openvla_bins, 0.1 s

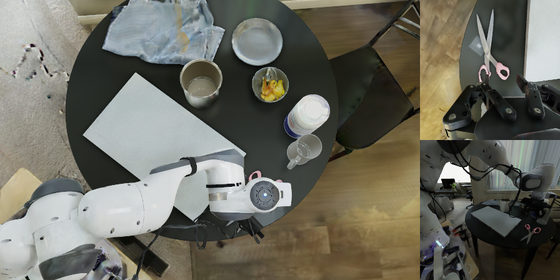R 150 174 1175, 6 13 99, -70 -70 14, 60. Camera 1327, 0 -19 -98

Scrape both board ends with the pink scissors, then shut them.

138 128 139 129 129 129 177
